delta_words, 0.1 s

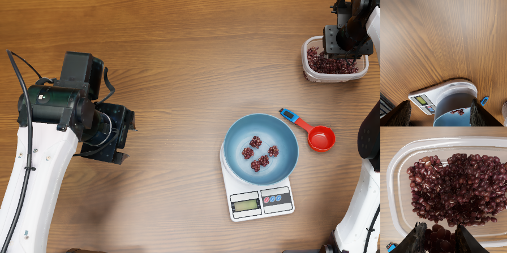R 335 797 458, -1 99 16, 100 1 -1, 20. L -133 703 212, 29 95 9, 21 -15 97, 48. Camera 912, -1 95 33, 100 1 0

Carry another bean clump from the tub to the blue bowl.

R left 7 up 2 near 8 ccw 1 close 12 L right 0 tipaway 0 close 1
